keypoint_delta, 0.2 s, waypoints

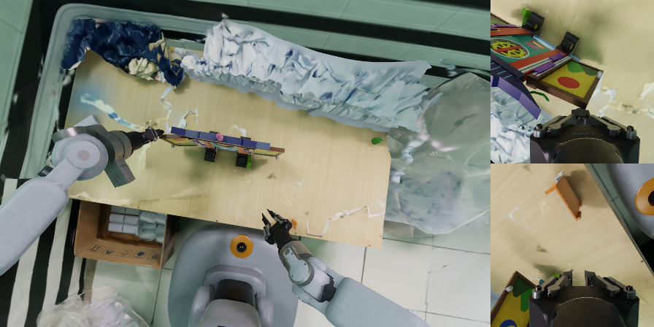R 62 847 -113, -30 85 43, -73 9 -68, 19. L -266 764 147, 23 91 35, -91 33 -26, 0. Camera 987, -1 100 6, 100 1 0

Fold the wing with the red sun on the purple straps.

R500500500504500503497501497 L505500469500500499500500499
